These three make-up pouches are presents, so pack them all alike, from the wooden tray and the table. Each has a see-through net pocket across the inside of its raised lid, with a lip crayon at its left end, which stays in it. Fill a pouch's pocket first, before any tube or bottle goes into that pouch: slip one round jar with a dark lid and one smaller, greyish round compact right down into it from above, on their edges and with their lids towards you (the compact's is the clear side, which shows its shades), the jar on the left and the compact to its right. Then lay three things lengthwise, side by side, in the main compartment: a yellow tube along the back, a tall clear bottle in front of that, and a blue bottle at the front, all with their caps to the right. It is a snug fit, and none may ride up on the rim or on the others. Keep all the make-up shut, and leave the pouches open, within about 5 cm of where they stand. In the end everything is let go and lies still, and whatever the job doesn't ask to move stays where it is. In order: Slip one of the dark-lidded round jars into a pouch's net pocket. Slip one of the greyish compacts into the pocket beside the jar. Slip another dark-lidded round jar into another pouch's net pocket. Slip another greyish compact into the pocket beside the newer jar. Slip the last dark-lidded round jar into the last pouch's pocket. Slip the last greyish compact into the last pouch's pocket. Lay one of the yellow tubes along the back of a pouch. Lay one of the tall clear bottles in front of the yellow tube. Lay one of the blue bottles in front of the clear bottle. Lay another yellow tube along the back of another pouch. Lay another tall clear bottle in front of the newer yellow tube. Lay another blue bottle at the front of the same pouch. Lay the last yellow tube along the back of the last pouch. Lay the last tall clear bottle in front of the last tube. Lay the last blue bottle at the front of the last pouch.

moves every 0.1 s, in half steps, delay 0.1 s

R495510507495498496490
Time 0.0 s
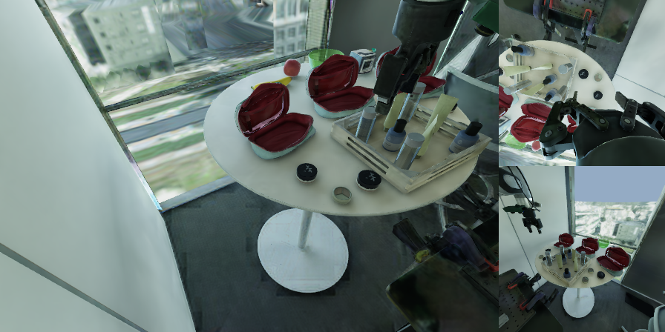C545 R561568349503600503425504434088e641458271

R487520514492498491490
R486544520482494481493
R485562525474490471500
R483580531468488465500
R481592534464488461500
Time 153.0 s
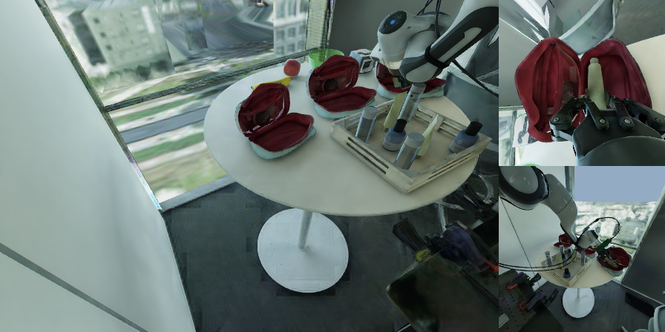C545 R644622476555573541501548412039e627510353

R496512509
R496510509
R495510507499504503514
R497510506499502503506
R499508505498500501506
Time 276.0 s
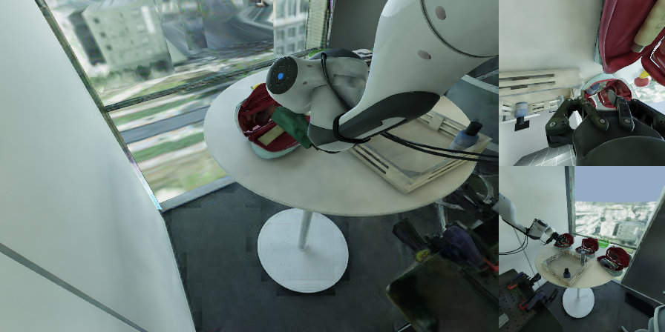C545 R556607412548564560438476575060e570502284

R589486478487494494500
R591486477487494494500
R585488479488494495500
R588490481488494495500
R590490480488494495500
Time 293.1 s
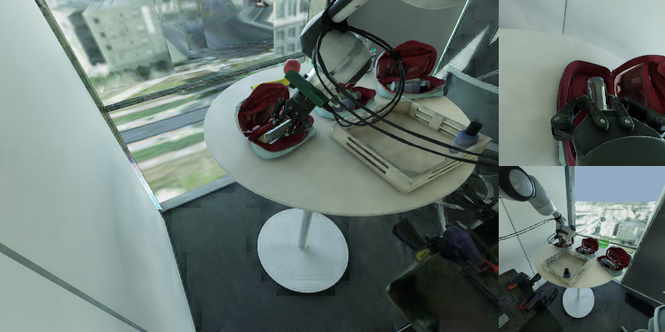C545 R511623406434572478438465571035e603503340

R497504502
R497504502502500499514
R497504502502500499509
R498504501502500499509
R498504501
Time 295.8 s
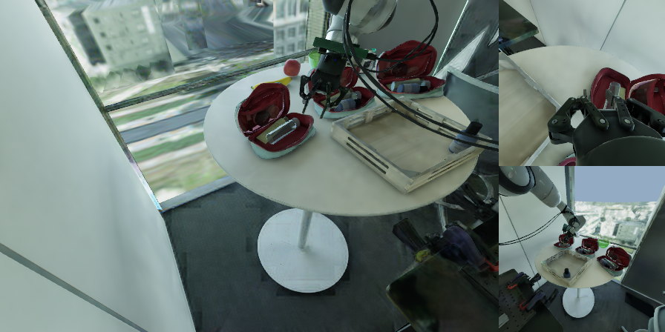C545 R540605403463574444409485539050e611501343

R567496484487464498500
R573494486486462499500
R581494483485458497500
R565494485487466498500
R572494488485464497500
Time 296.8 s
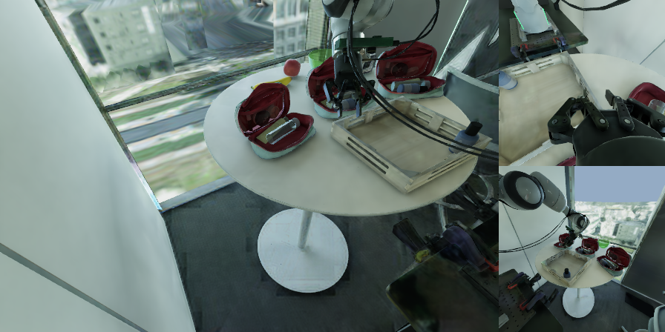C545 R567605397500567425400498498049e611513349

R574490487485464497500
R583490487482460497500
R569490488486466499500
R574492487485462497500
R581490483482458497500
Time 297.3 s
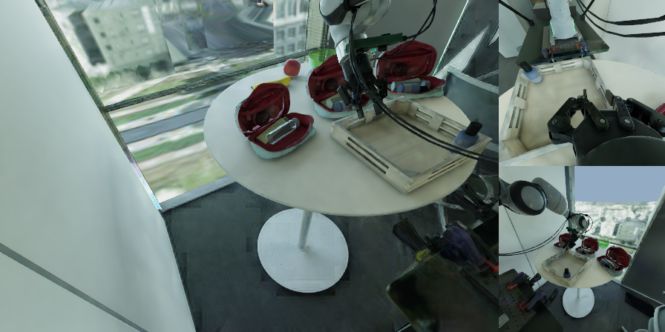C545 R581604396518561423402502479049e610517350

R567488484485464497500
R572490484482462497500
R581488481481460495500
R571488482482466497500
R577486476482464497500
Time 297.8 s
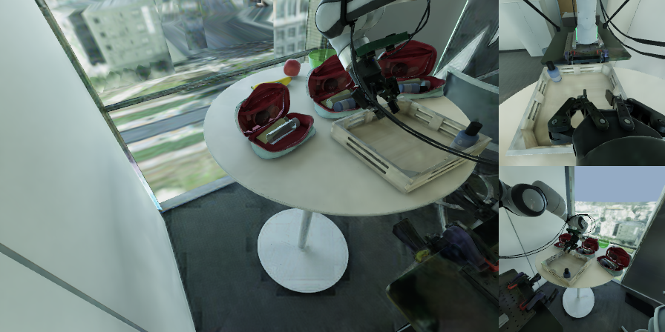C545 R594604395539554425410505457049e608518349

R586484469479460496500
R574482469480468498500
R580478463479464496500
R588474460479460496500
R574474464483466498500
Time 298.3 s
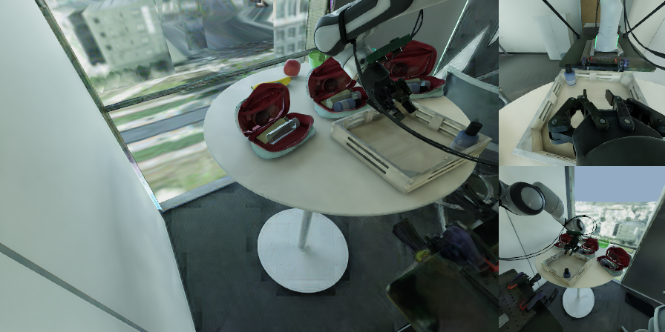C545 R607604394557545431421507439049e606516348

R579474461481464499500
R584474461481464499500
R576476463484468500500
R573480462484472500500
R567482464485476502500
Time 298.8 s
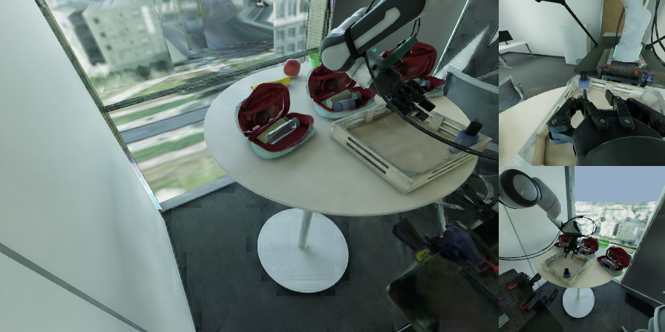C545 R619603392571538440434506425049e606509345

R562484467488478503500
R555486468488482503500
R545486469489486504500e522448482
R537488472489488504500e521454485
R531492473491490505500
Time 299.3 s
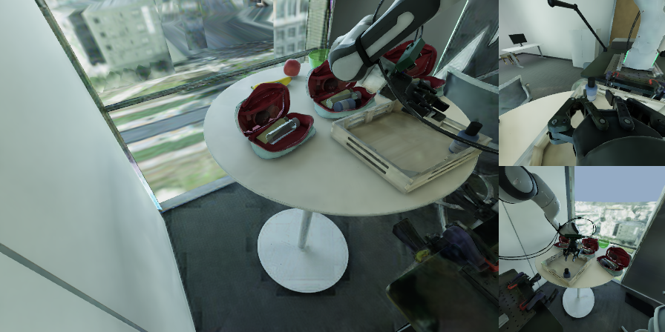C545 R627602390577533446441505419049e606505343

R528498472492492507500
R527500471491494508500
R527500471491494508500
R522498474492496507500
R516496477493496508500
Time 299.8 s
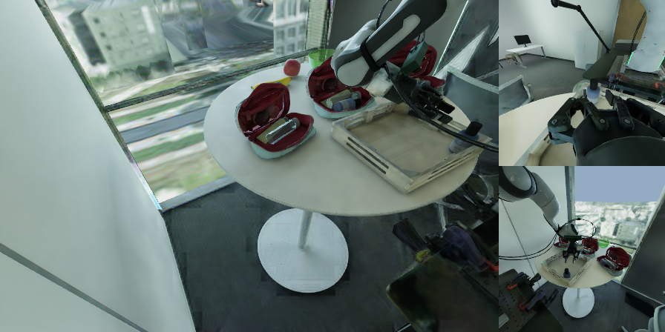C545 R630604389579532447443504418049e607503342

R513492479493496508500
R510490481493496508500
R510490481493498508500
R510490481493498508500
R511492482494498506500
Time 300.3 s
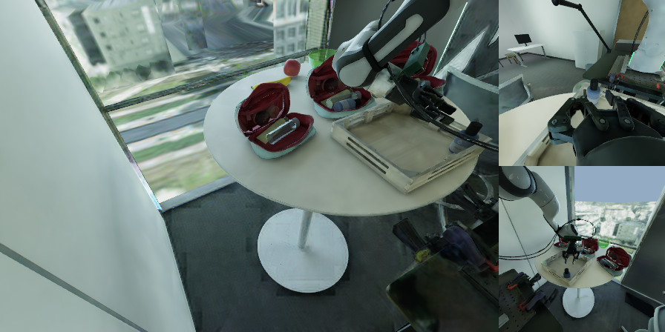C545 R630604388578533448444503417049e608502342

R510494485496498505500
R506498487
R502502492
hold
hold
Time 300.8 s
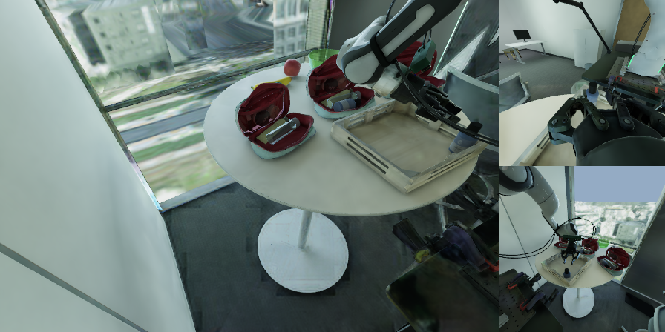C545 R631602385578534448444500417049e610498341

R500502504
R499502505
R499502505
R499502505
R499502505
R499502505
R499502505
R499502505
R499502505
R499502503
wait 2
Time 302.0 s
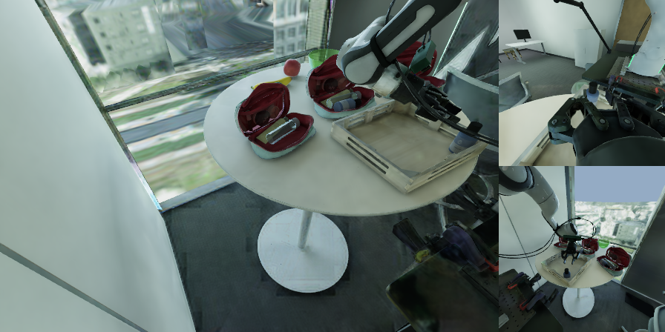C545 R631603386578534448444500417049e610499341

hold
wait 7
R506500494
R511502491
R524506481
R534510471
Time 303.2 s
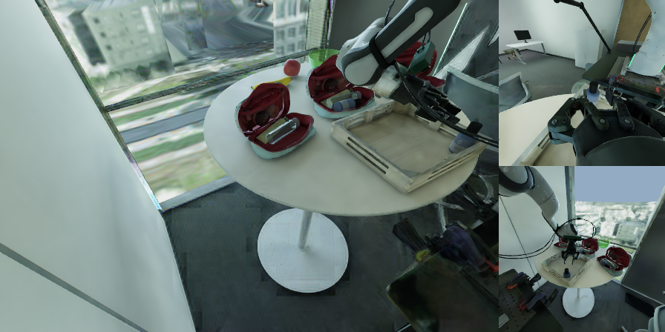C545 R632603386578534448444500417049e609499341

R531512473
R532514472
R531514473
R532512475
R526508478
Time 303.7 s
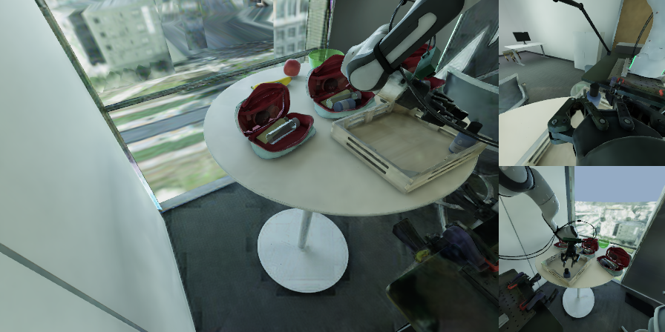C545 R636606383578531446444499417049e610499341

R523504480
R521504481505500504500
R524504481505500504500
R522504482506500503500
R522504482506498503500
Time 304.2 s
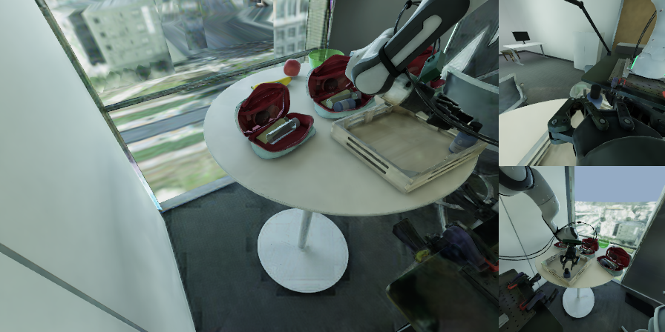C545 R639607381578531446443498418049e611498341

R519504482506498503500
R515502482506498503500
R512500484506500503500
R509500488506500503500
R508500491506500503500
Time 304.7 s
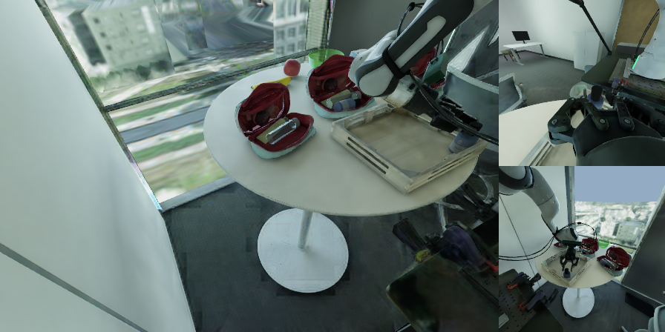C545 R641608380578531446444498417049e611497341

R508500491506500503500
R508500491506500503500
R507498489
R506496490
R500498493501498502460
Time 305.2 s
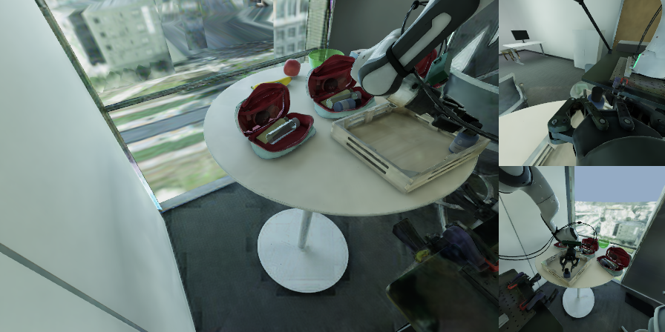C545 R642608379578534447444500417049e612496340

R498498497500498500460
R497502499500498500460
R498502501499500498465
R499504503499500498474
R499504503499500498474
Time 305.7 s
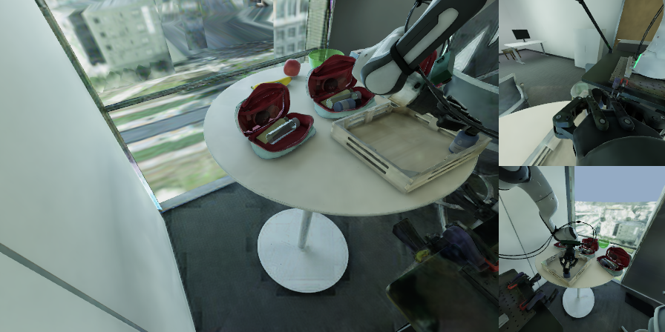C545 R642607378578534448444500417026e613494339

R499504503499500498474
R499504503
R499504503
R499504503
R499504503
R499504503
R499504503
R499502503
R499502503
R499502503
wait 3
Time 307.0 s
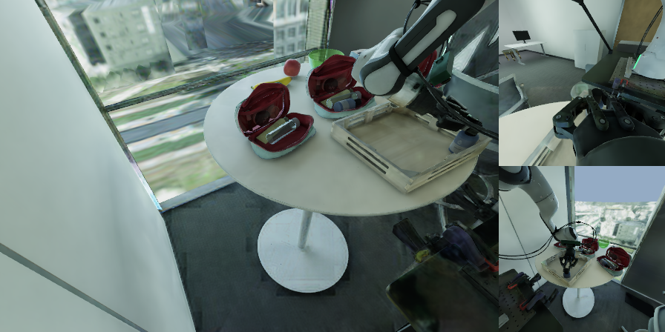C545 R642607378578533447444500417026e613494339

R502488499
R506474494
R496448493500498507490
R487420494499494514490
R463404500499488526490
R444394503496482537490
R426404504495476542490
R419420503495474547490
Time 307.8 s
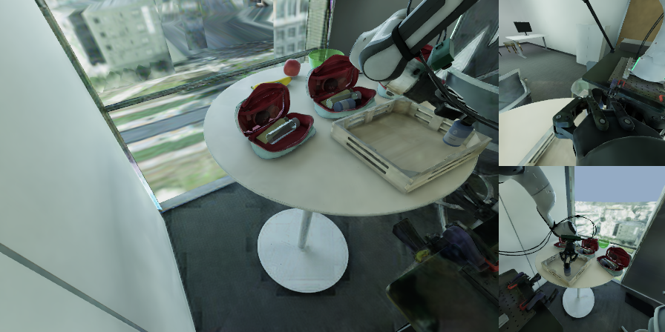C545 R634598383577542453450494413026e614488335

R437444495494480538490
R436464493493482539490
R429478493492482542490
R436486493493484539490
R425486495494484541490
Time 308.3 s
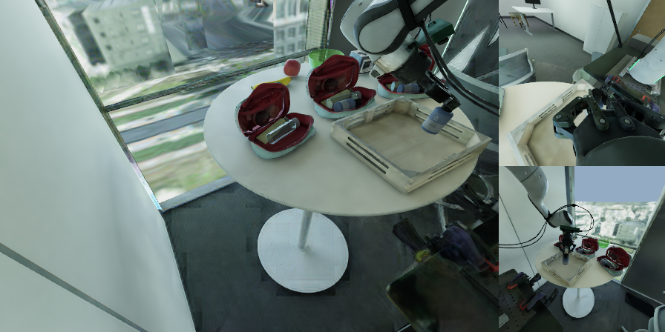C545 R621592386573557462464484408026e616481329

R418484499494482541490
R427482498494484538490
R420480502494482541490
R413480506493480543490
R422480506494484541490
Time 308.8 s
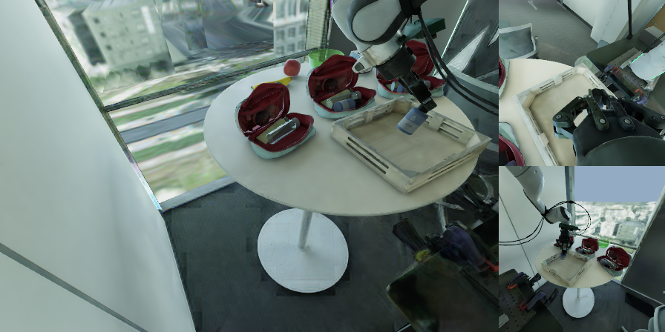C545 R607593388565569468478476405026e616479326

R417480509494482541490
R413480509493482543490
R422482508494484538490
R418480510494482541490
R412480512495480542490
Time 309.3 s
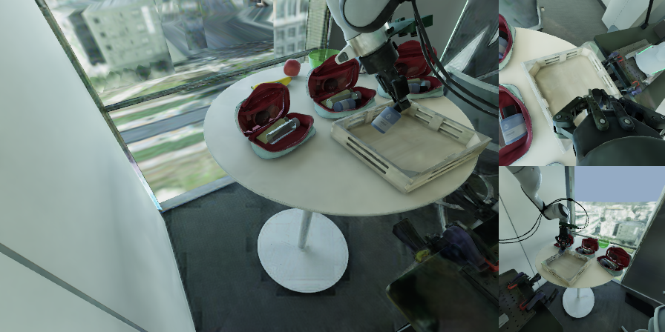C545 R592594390553580472493471404026e616478325

R423478510495482540490
R416478511494480541490
R412478512495480542490
R421478511494482538490
R416478511495480540490
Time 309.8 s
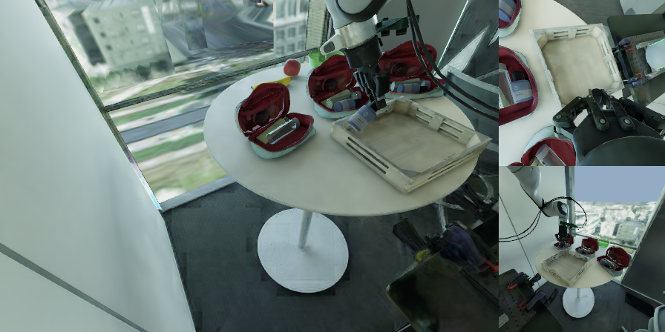C545 R577594393539589476510470405026e616478325

R410480515495478542490
R417482513494480538490
R412484516494480541490
R407488519495478542490
R416488519494480538490
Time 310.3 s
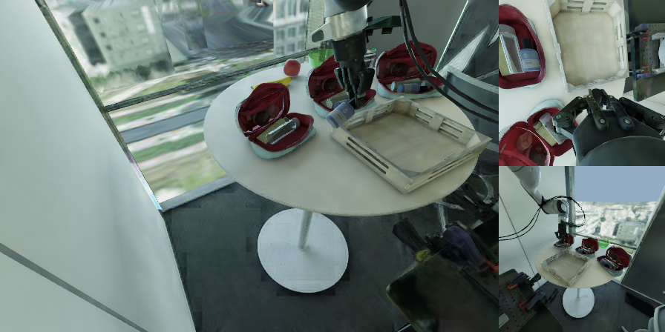C545 R563593395523595477526471408026e616479326

R411492522494478541490
R405494523495478542490
R417494520494480538490
R420508521495480540490
R418522522496478544490
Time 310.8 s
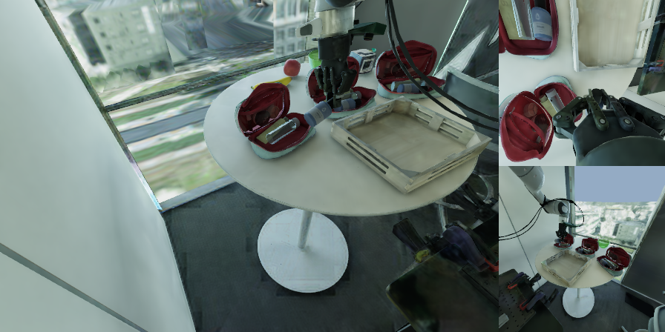C545 R549595398507597476541476412026e616483330

R430520520497480539490
R431532517497480539490
R433536516496480537490
R434534513496480537490
R444534512497484532490
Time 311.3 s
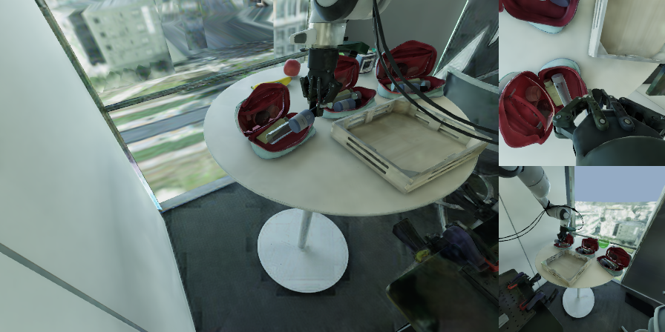C545 R538604400491596474554483418026e616488336

R454530513499488526490
R462522510500490523490
R468512509500490521490
R473500509501492518490
R481496507502494515490
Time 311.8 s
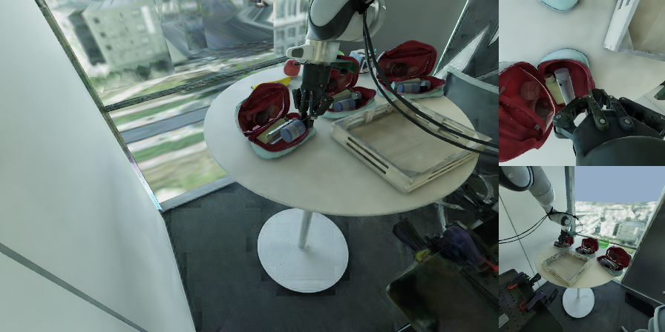C545 R534613401484595472559487421026e616494341

R486494504501494513490
R491494501500496512490
R493496500500496512490
R495496499502496511490
R495494499502496511490
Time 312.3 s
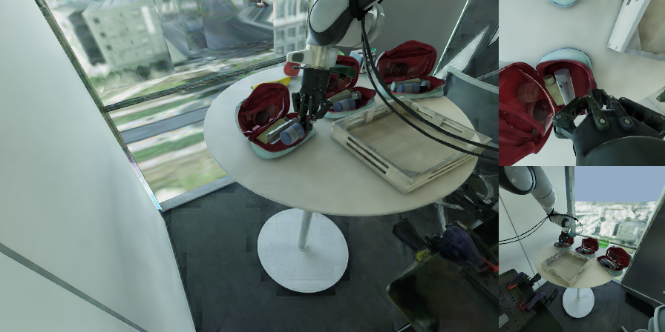C545 R534616401483594472560487421026e616496342

R494490497502496511490
R494484497502496511490
R494482497502496511490
R494480497501496509490
R494480497502496508490
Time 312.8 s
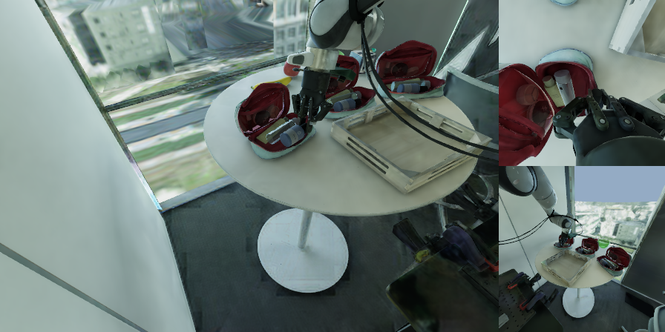C545 R533616401482594471561488421026e616496342

R496482498502496508490
R500484496
R506488494
R508490493
R506494494
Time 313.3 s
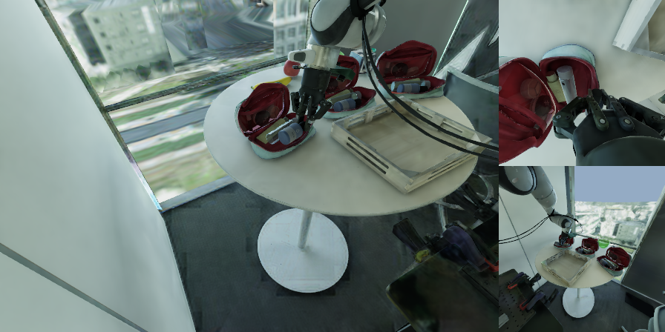C545 R532615401478593472562491422026e617495342

R502498496
hold
hold
hold
R499502503
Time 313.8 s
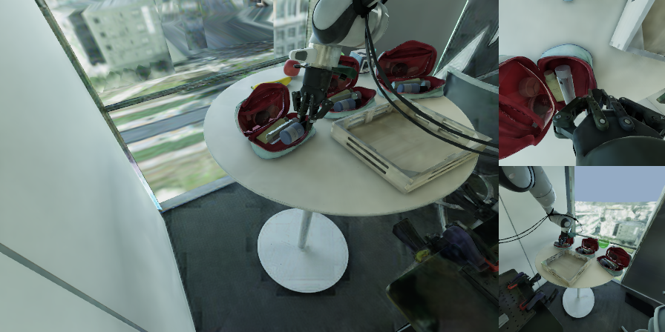C545 R533614401479594472562491422026e617495342

R498502504
R498502504
R498502504
R498502504
R498502504
R498502504
R498502504
R498502504
R498502504
R498502504
R495508507
R493514511
R489526513
R487536514499502498490
R485540518
R483538519
R483530519
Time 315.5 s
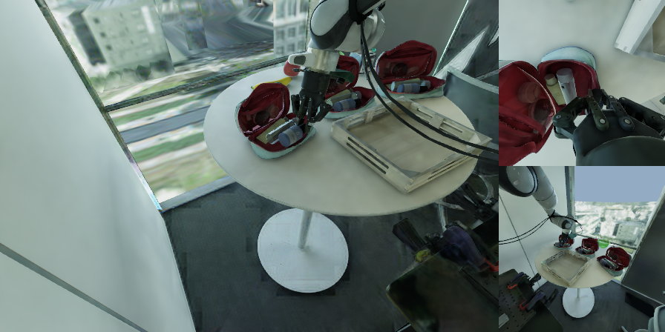C545 R532618403478593471562491422026e616498343

R486526520
R489524518
R489522518
R493520516
R495522512
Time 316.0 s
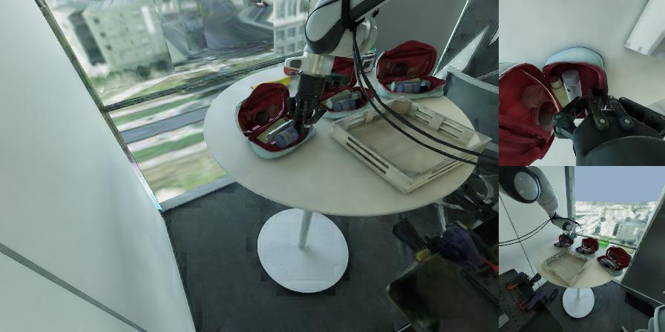C545 R529621405477593472561491421026e614502345

R497524506
R498518504
R502514503
R504510502
R505508504
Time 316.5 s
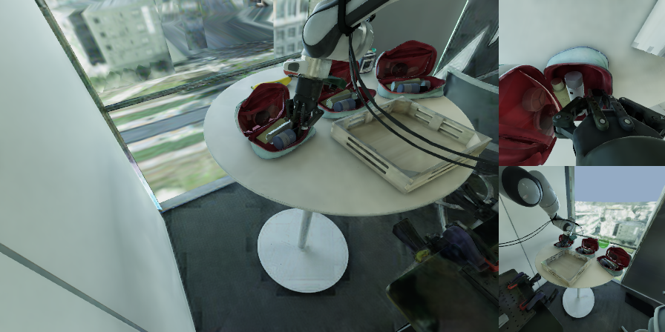C545 R528623406477593472561491421026e613504346

R505508501501498495514
R505508501501498495506
R505508501501498495506
R507508500
R506508499
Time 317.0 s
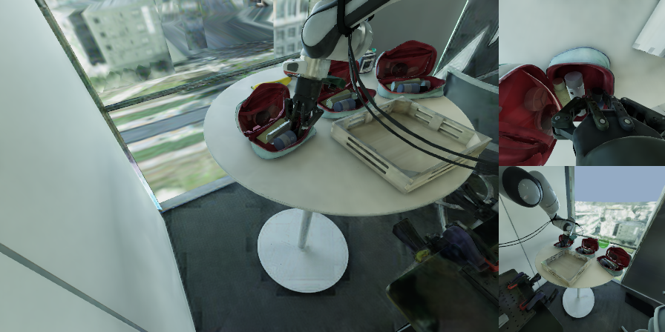C545 R528623406478594473562492422031e613504346

R505506497
R505506497
R505504497
R505504497
R505504497
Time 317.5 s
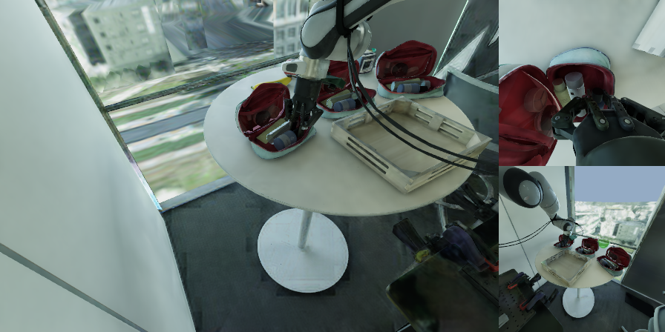C545 R528623406479594472562491422032e613504346

R505504497
R506494499
R509482499
R510454501
R512424505
R510388506
R507358508
R501340502502502503540
R495334496500502504540
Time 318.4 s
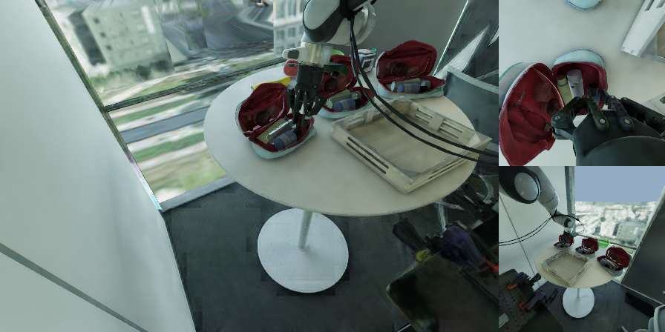C545 R531610408481594472562489422035e614500343

R494340490500502504540
R493348488499502505540
R490374487499502505535
R490396487498502508525
R488430486498502508516
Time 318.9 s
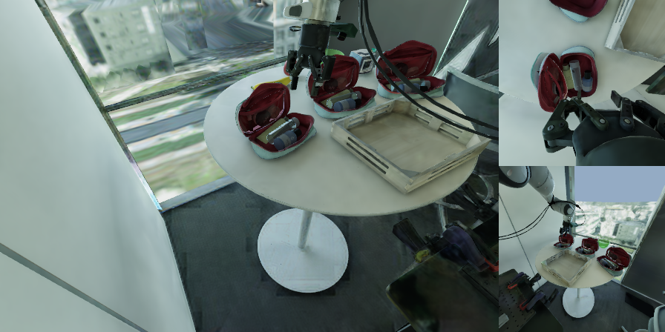C545 R532588409483595473562489422082e616491339

R486454487496502509506
R485468486496502509500
R483472487496502509500
R483472487496502509500
R483472487496502509500
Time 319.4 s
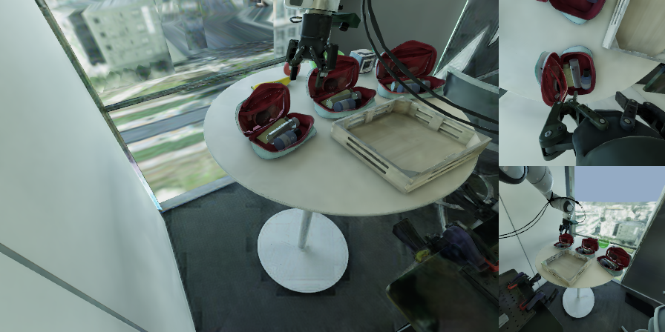C545 R531585409483595473562489422088e617489338

R487474489498502508500
R493480492499500505500
R499488494
R501496495
R502504496
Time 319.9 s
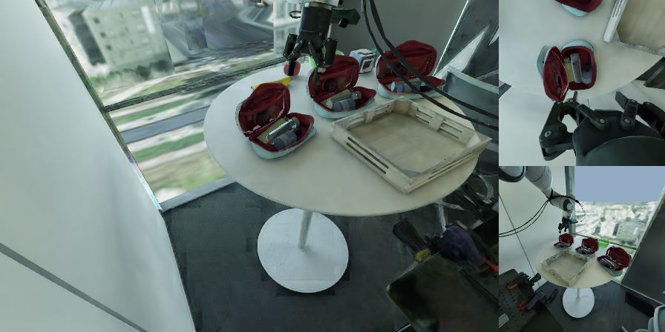C545 R529581408479594472561490422088e618489337

R504506495
R503506498
R503504498
hold
hold
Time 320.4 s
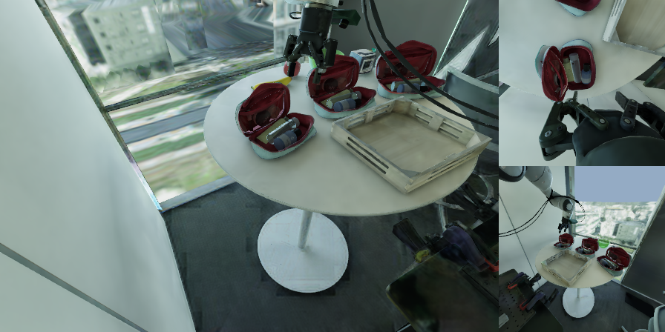C545 R530582407479594471562490422088e618489337

hold
hold
hold
hold
hold
